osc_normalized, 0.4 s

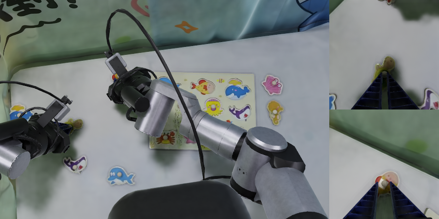R 518 56 18, 60 35 -72, 49 -87 -1, 25. L 394 214 19, 35 -41 -84, -77 -64 0, 11. Camera 123 -13 1134, 24 -4 -97, -15 -99 0

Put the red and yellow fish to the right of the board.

[-0.004, 0.006, -0.004, 0.004, 0.009, 0.005, 1.00, -0.002, 0.001, -0.001, 0.000, 0.000, 0.000, 1.00]
